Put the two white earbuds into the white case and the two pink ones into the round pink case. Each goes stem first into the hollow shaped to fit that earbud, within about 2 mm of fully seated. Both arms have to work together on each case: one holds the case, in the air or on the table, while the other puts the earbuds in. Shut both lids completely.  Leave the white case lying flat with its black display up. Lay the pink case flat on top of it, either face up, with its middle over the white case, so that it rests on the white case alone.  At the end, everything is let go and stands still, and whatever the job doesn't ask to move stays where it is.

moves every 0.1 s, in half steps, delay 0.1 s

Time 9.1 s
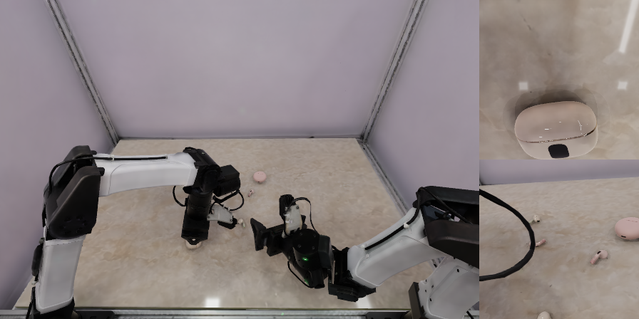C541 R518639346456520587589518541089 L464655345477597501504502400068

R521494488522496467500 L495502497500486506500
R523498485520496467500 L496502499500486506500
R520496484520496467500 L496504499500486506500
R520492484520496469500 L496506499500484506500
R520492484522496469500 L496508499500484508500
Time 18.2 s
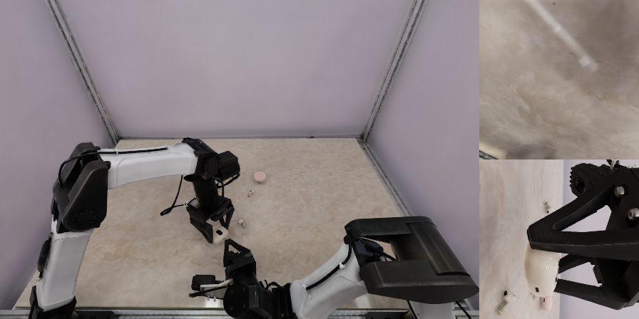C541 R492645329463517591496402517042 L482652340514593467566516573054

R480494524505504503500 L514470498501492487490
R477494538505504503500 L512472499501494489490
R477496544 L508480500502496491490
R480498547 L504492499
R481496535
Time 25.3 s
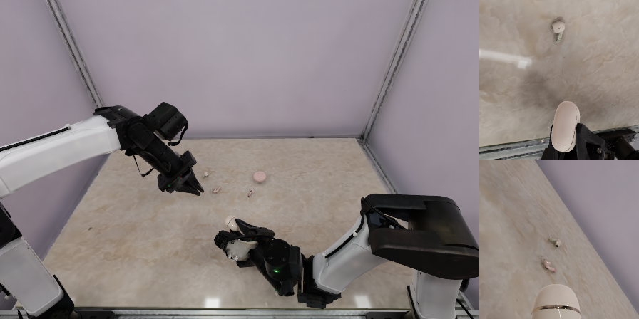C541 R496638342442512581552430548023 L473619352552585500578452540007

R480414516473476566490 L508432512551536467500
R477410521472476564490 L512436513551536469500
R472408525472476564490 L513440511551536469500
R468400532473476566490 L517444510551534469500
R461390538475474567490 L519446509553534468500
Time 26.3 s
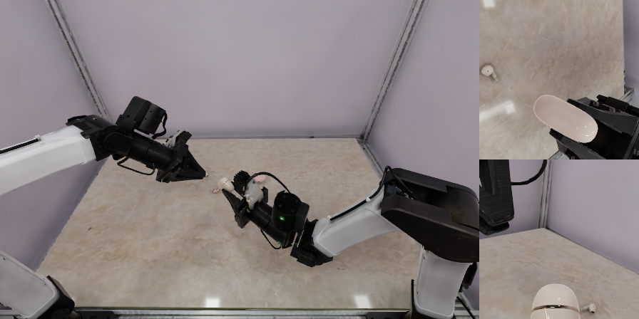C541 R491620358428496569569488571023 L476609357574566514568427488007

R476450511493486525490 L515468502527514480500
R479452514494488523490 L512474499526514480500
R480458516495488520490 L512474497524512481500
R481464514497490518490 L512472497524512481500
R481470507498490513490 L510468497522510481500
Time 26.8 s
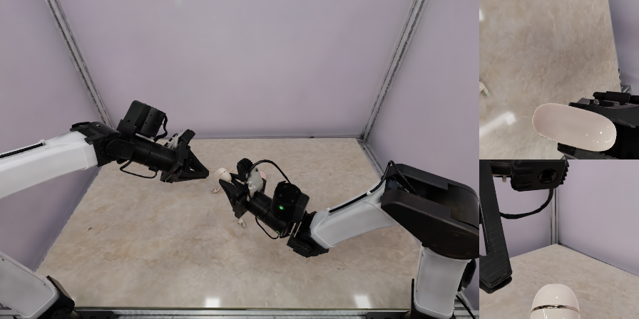C541 R489615361426491567567500574023 L478610359577561515563426479007

R484470502499492511490 L510470497524510481500
R485470500501492510490 L512476497525512478500
R487470499502494508490 L512478497524512481500
R487470499504494507490 L509474495520510482500
R488472501504496507490 L508466498518508484500
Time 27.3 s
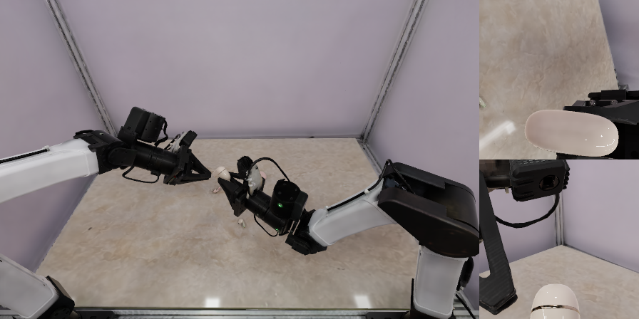C541 R488615362425490565565503576023 L479611359581557517559424471007

R490476501504496505490 L505468495515506485500
R494486500 L502472493511506488500
R498496499 L502474491509506489500
L500474492509506489500
L500476492509506489500
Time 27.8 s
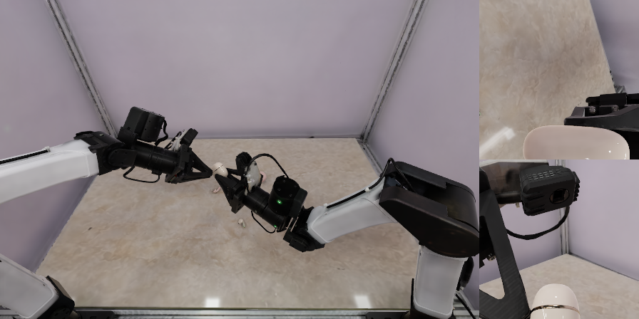C541 R487612362424487564564504577023 L480610359582554517557424469007

L499480496508504491500
L502488499505502496500
hold
L501504502
L500504500
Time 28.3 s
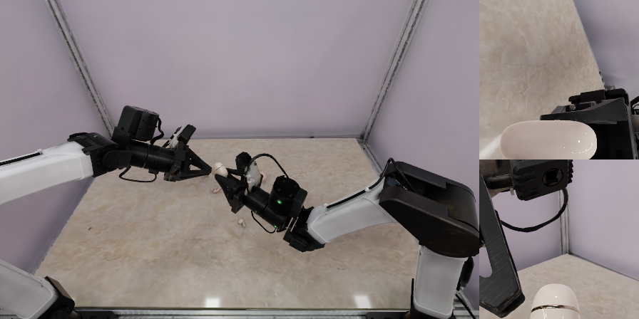C541 R487612362424487564564504577023 L480607359585550518552423464007

L500504500
L500504500
hold
L501504502
L501504502
L501504502
L501504502
L499504502
L499504502
L499504502
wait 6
L505502505
L510502507
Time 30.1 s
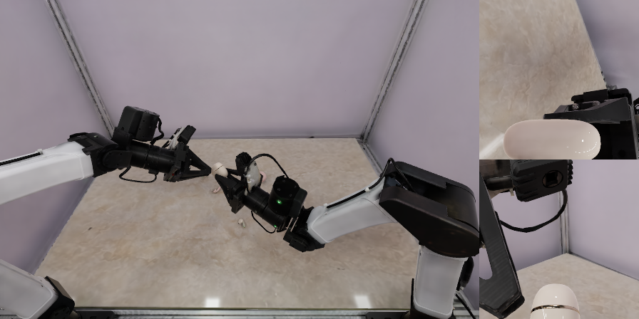C541 R487612362424488564564504577023 L480607359585550518553423465007

L513502511
L516498512
L516496512
L518492512505498495500
L517488510505500495500
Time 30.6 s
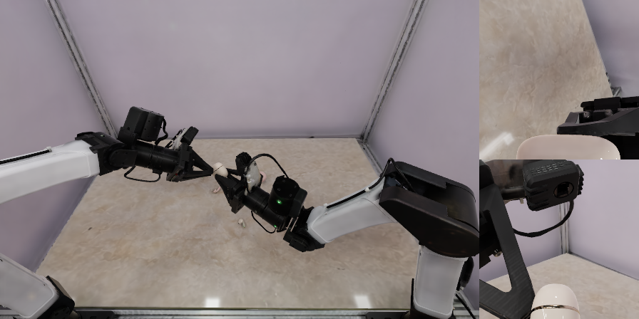C541 R487612362424488564564504577023 L481610361583552518555424466007

L515486510505500495500
L513484511503500495500
L513482511504500493500
R499498496 L513480515504500493500
R496498495 L512478520504500493500
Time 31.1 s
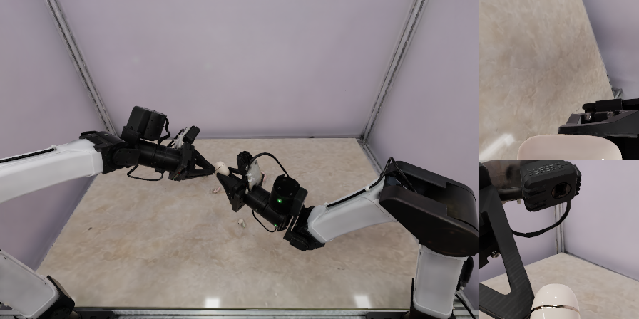C541 R488612363425488565565504576023 L481610362583552518555424466007

R496498495 L513476525505500495500
R493498491 L516476527505500495500
R492498488 L516476520504502493500
R489498484501492502490 L509474516506502492500
R487498483501492502490 L502470516506502492500
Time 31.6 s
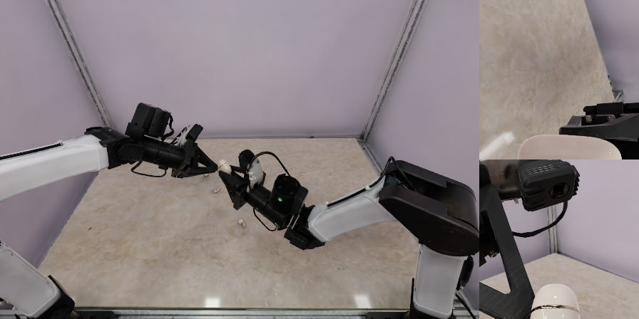C541 R489612365427488568568504573023 L483610364583553517556424467007

R486498481501490502490 L497466518508502491500
R487498483500492500490 L493464519508502491500
R490498486500494500490 L496470514508502491500
R496498495 L501480504507504494500
R510498512 L506486498503504495500
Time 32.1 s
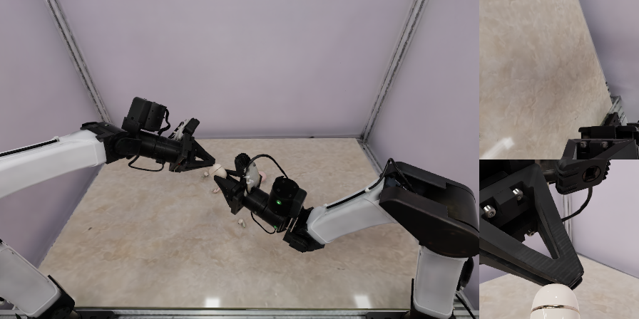C541 R485612360422488561561503579023 L481607367583552519555424467007

R524498533499514502490 L505486496503504495500
R524498533499516502490 L505486496503504495500
R520498527501514502490 L505486496503504495500
R517498522501512502490 L505488496503504495500
R510498514501508502490 L505488496503504495500
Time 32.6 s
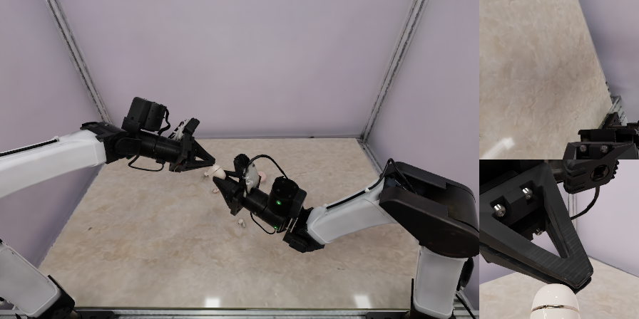C541 R486612361422488561561504579023 L481607367583552519555424466007

R506500507 L504488499503504495500
L504490499
L502492499
R499504498 L501496502
R498504499
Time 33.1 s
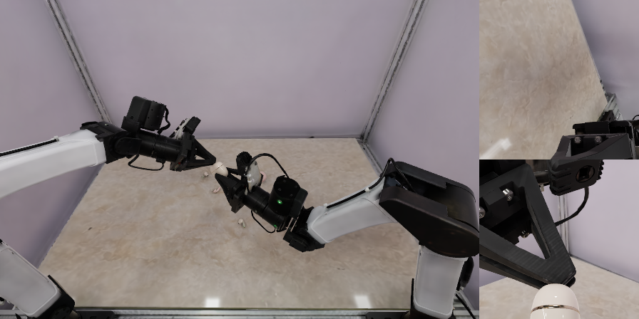C541 R487611362424486564564504577023 L482605366585550518553423465007

R498506499
R498506499
R498506499
R498506499
R498506499
R498506499
R498506499
R500504500
R500504500
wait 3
R502504499 L484494494
R504504499 L470488490
R504504499 L472488489
R504502501 L482494472
R504502501 L494502458
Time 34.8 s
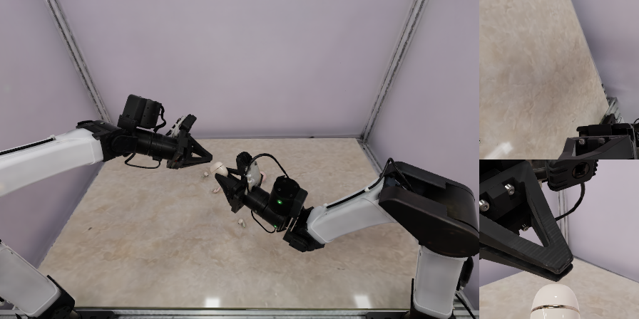C541 R487611362424486564564504577023 L479604368585549520553423464007

L501512452
R502502499 L501520454495502504500
L505520459
L505518465
R499500498 L502518470
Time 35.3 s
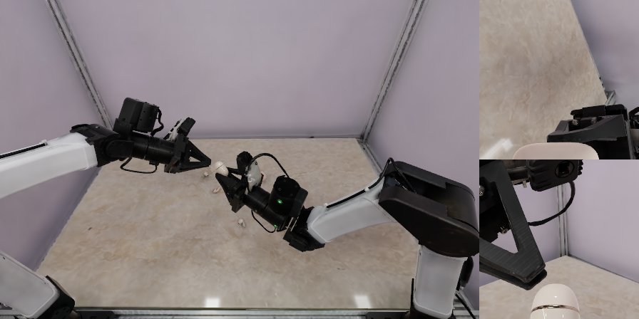C541 R487611362424487564564504577023 L479605363585549518552423463007

L503518472
L502514477
L501510481
L498508486
L497510488498494501500
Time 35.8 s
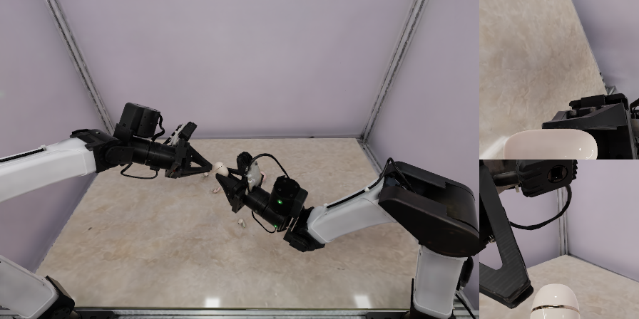C541 R487612362424487564564504577023 L480606361585549518552423462007

L497510488
L497510488
L497506490
L499502496
R500496500
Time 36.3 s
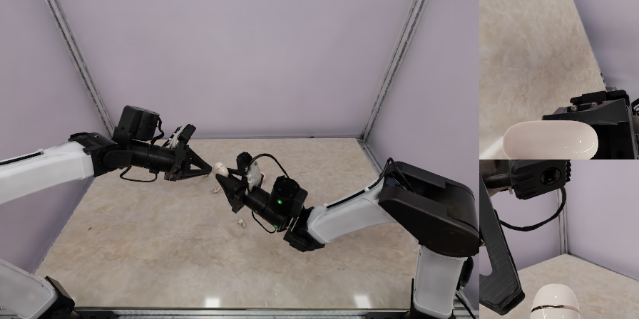C541 R487612362424487564564504577023 L480607359585549519553423464007

R500494500
R500494500
R500494500
R500494500
R500494500
R500494500
R500494500
R500494500
R500494500
R500494500
R500494500
R500494500
R500494500
R500496500
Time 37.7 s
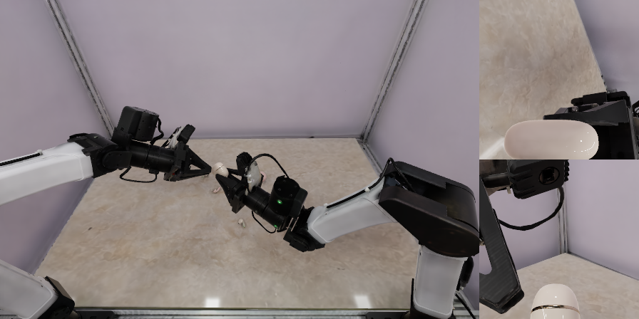C541 R487612362424488564564504577023 L480607359585550520553423464007

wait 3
L505502503
L510504506
L515506510
L521508515
L523508521
L523504523
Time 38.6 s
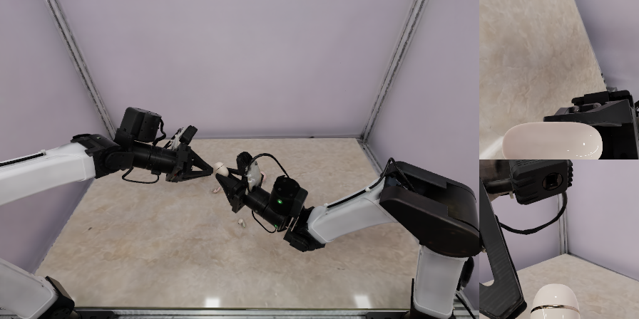C541 R487612362424487564564504577023 L481609359585550518553423464007

L517494524
L513482525
L512476528505498496500
L510476528505498496500
L509478531
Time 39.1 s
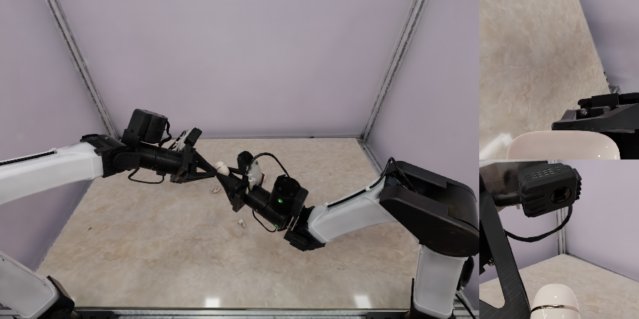C541 R488612363425487565565504576023 L483610360584551517553423465007

R496498495 L507478533
R494498493 L508478537
R493498491 L513476538
R491498490 L512476534505498496500
R488498487500494500490 L505472532505498496500
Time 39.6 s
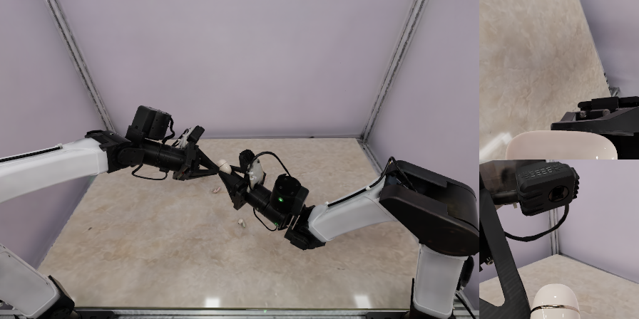C541 R489612365427487567568504574023 L484610362584552516554423466007

R487498483500492500490 L499470532507498496500
R487498483500492500490 L493466533507498496500
R487502483500492500490 L489466534509498495500
R489504484499492498490 L491468534509498495500
R492504488499494498490 L495472533512498497500
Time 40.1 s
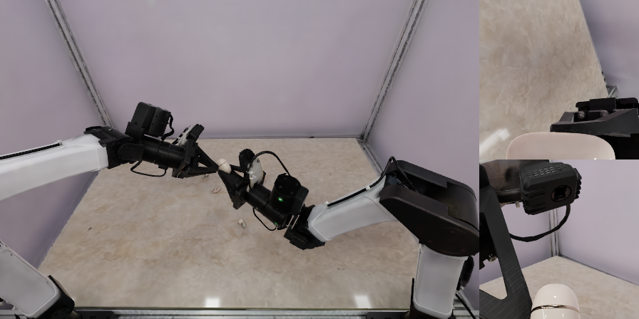C541 R489611365427487567567504574023 L483609362584552514554422467007

R493504490 L497472534513496496500
R495504491 L500474535513496496500
R496504493 L500474535513496496500
R496504493 L500474535513496496500
R496504493 L500474535513494496500
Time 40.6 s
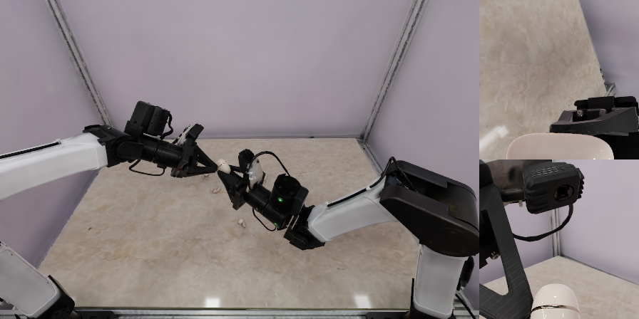C541 R489611364427487567567505574023 L483608362584552513553422467007

R494506493 L500478535513494496500
R494506493 L499478534513494496500
R494506493 L499478534513494496500
R496506493 L501480533513494496500
R496506493 L504482528512494499500
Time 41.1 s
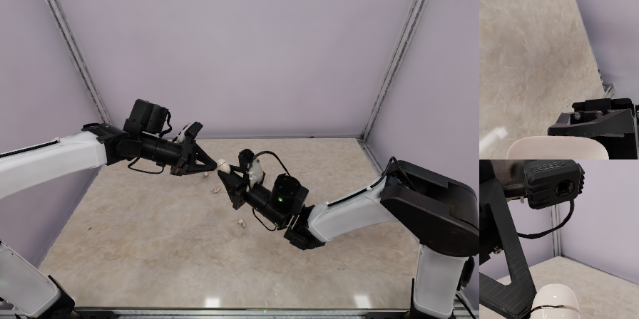C541 R488611364426487566566505575023 L483607364585551514553422467007

L505492517508498500500
R514500519501508502490 L504502507
R532500545501520502490 L501506498
R535500548501524502490 L501504496
R530500541501522502490 L500502494
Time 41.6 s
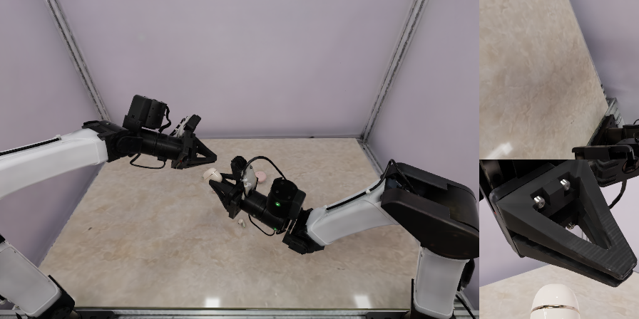C541 R484611359419488557557504582023 L483605368585549520553423464007

R523500529501518502490 L500502494
R515500517501512502490 L500504494
R509502510500508500490 L500504494
R504504505 L500504494
R501508502 L500504494
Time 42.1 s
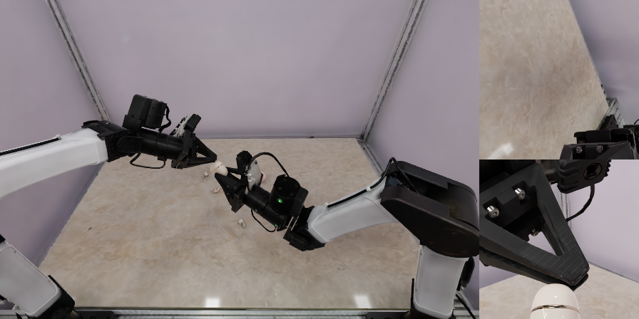C541 R487610362424486563563504577023 L483605368585549520553423463007

R499508498 L500502494
R498506499 L501502496
R498508499
R499506498
R497506497
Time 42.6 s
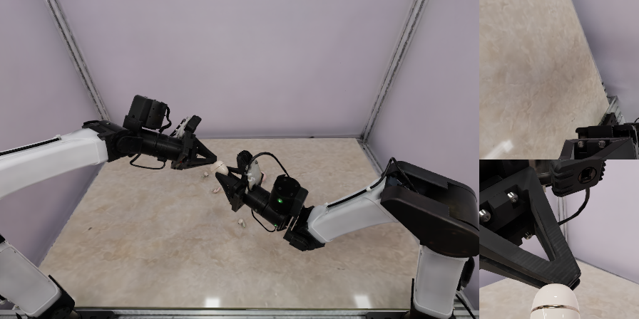C541 R487610362424486564564504577023 L483605368584550519553423464007

R501506498 L486490494
R503506497 L472484489
R504506499 L472484489
R501504498 L479486477
L485488469
R499500498 L490494463
L490504465
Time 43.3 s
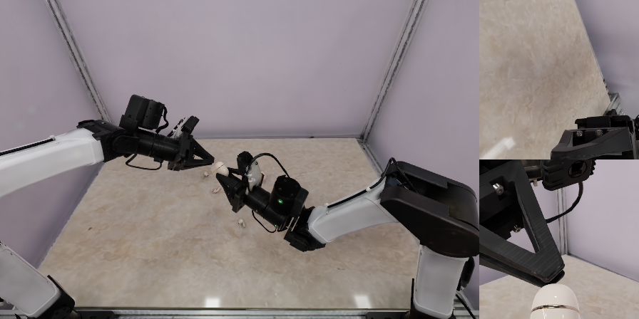C541 R487611362424487564564504577023 L481605365584551518554424464007

R498500499 L496506472
L499506475
L498504478
L496502480503496495500
R498500499 L496498485503494495500
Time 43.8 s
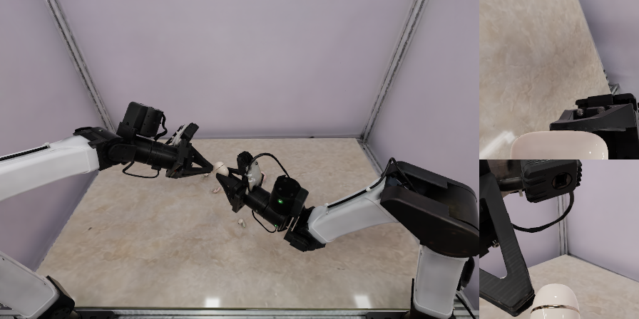C541 R487611362424487564564504577023 L480607360584552516554424464007

L495494491503494495500
L495494497503494495500
L494494500503494495500
L494496500501494498500
L493496498501494498500
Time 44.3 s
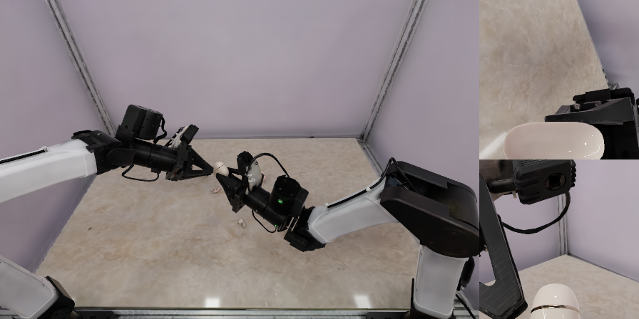C541 R487611362424487564564504577023 L481608359584551517553424463007

L494494500
L496496499
hold
hold
hold
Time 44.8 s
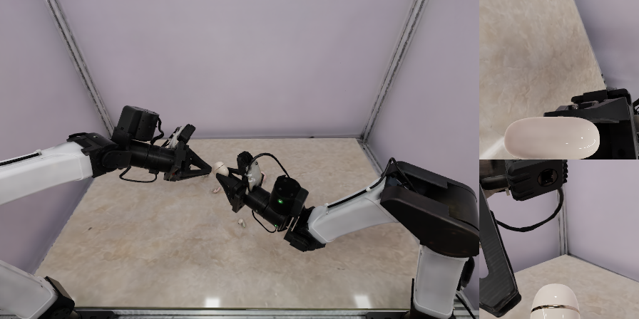C541 R487611362424487564564504577023 L480607359584550519553424464007

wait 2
L507504504
L513506509
L518508512
L523510516
L526512520
L529510523
L525498522
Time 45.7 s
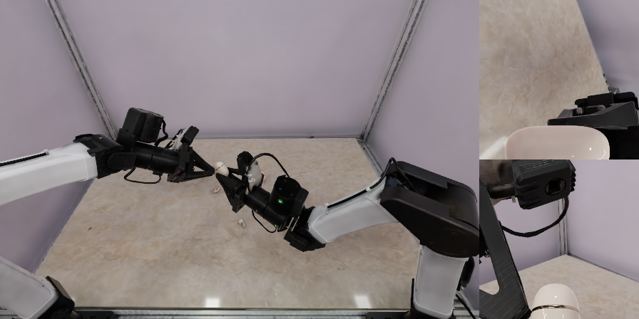C541 R487611362424487564564504577023 L482609359584551519554424464007

L519488524
L515484523
R497498497 L513484523
R495498497 L512482528
R495498495 L513480532
